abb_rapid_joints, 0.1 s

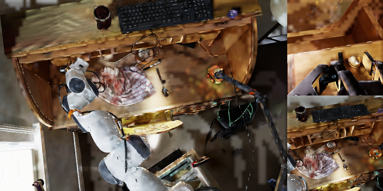R joints 13 48 -11 -77 4 167 26, 895 61 195, 67 -2 -74, 28 93 22, 39. Camera 291 -42 1385, 19 -12 -98, -54 -84 0
MoveAbsJ [12.5,48.3,-11.0,-77.1,3.8,167.0,25.5], vmax, fine, tool0;
g_MoveTo 38.9;

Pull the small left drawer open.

MoveAbsJ [13.4,48.3,-12.2,-77.1,3.6,166.7,26.4], vmax, fine, tool0;
g_MoveTo 0.2;
